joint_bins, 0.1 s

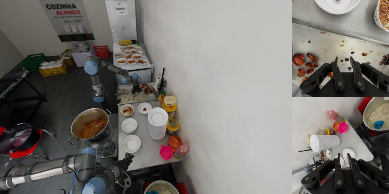R joints -88 -57 -125 -56 117 48, 369 -469 364, 46 47 -75, -45 -61 -66, 28. L joints -85 -98 -119 -53 90 80, 480 383 83, 0 0 -100, -97 -25 0, 46. Camera 430 -664 1149, 11 67 -73, 99 -17 0

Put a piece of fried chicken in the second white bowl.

128 128 128 128 128 128 81 141 126 130 128 128 115 134
